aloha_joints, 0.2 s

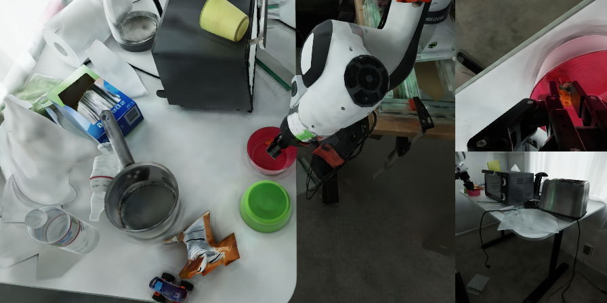R joints 26 30 30 -121 -52 134 130, 426 -357 27, -21 -26 -94, 81 -58 -3, 19. Camera 793 -419 663, -46 -8 -88, -13 99 -2
[0.460, 0.532, 0.515, -2.105, -0.910, 2.335, 2.277, 0.22]

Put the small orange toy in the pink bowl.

[0.494, 0.582, 0.496, -2.038, -0.946, 2.329, 2.297, 0.00]
